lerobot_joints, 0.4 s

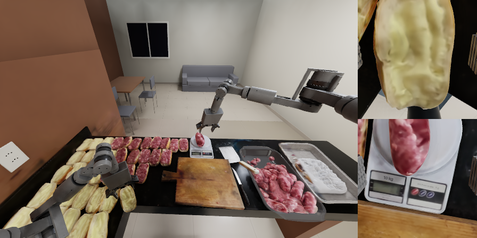R joints -10 67 26 -64 70 77 47, 673 -183 192, 33 3 -94, 11 -99 1, 73. L joints 54 97 -59 -112 -29 127 -98, 363 262 55, 5 2 -100, 53 -85 1, 75. Torso joints 309. Base. Camera 54 1 695, 83 -1 -55, -1 -100 0
{"right_j1.pos": -10.1, "right_j2.pos": 66.9, "right_j3.pos": 25.7, "right_j4.pos": -64.2, "right_j5.pos": 69.5, "right_j6.pos": 77.3, "right_j7.pos": 46.8, "right_grip.pos": 91, "left_j1.pos": 54.5, "left_j2.pos": 96.6, "left_j3.pos": -59.1, "left_j4.pos": -112.0, "left_j5.pos": -29.2, "left_j6.pos": 126.9, "left_j7.pos": -98.5, "left_grip.pos": 93, "t1.pos": 309.1, "forward.pos": 0.0, "left.pos": 0.0, "turn_left.pos": 0.0}

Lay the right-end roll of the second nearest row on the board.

{"right_j1.pos": -10.1, "right_j2.pos": 66.9, "right_j3.pos": 25.7, "right_j4.pos": -64.2, "right_j5.pos": 69.5, "right_j6.pos": 77.3, "right_j7.pos": 46.8, "right_grip.pos": 95, "left_j1.pos": 57.0, "left_j2.pos": 96.5, "left_j3.pos": -57.6, "left_j4.pos": -110.4, "left_j5.pos": -27.8, "left_j6.pos": 122.7, "left_j7.pos": -97.7, "left_grip.pos": 96, "t1.pos": 309.1, "forward.pos": 0.0, "left.pos": 0.0, "turn_left.pos": 0.0}
